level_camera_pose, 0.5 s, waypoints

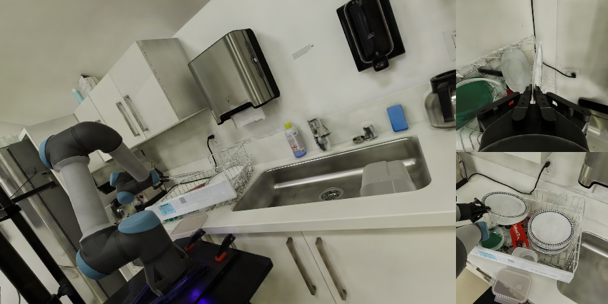R -528 225 1326, 64 53 56, 39 -85 35, 5. Camera 572, -9 18 98, 89 45 0
R368556582564553556539415535005

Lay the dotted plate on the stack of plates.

R412572576589545512544410506000
